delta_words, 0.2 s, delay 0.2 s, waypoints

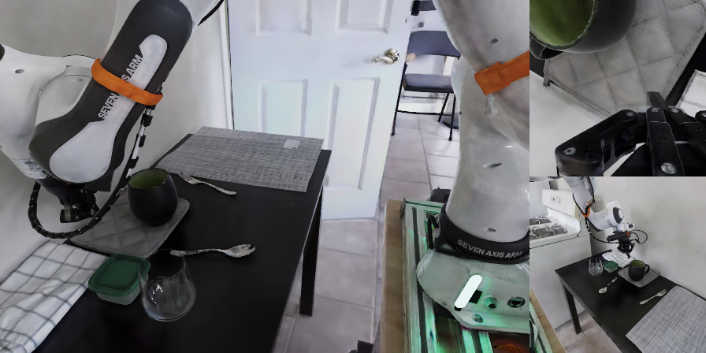R -340 411 549, -1 92 38, 7 38 -92, 1. Camera 511, -1 52 85, 100 2 0

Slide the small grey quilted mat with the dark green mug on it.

R left 8 down 40 away 7 tipaway 2
